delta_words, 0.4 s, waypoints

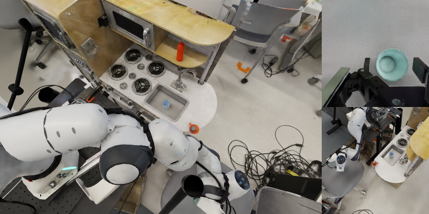R 204 910 -154, -27 89 -37, -80 0 60, 68. Camera 888, 0 92 38, 100 0 0

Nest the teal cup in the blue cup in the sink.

R right 0 close 59
